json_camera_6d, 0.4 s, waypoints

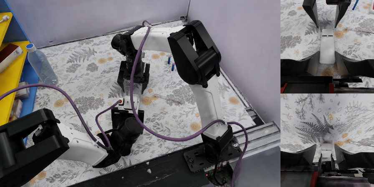R -28 -18 830, 0 53 85, 99 10 -6, 70. L -39 89 766, 10 -56 83, 99 9 -6, 54. Camera 702, 0 -57 -82
{"right": {"position": [-0.028, -0.018, 0.830], "rotation": [0.114, -0.840, 0.531, 0.993, 0.099, -0.057], "gripper": 0.070}, "left": {"position": [-0.039, 0.089, 0.766], "rotation": [0.038, -0.827, -0.561, 0.994, 0.088, -0.062], "gripper": 0.054}}

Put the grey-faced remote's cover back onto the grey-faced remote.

{"right": {"position": [-0.025, -0.023, 0.844], "rotation": [0.106, -0.797, 0.594, 0.994, 0.087, -0.061], "gripper": 0.069}, "left": {"position": [-0.035, 0.088, 0.767], "rotation": [0.034, -0.828, -0.559, 0.992, 0.094, -0.080], "gripper": 0.040}}
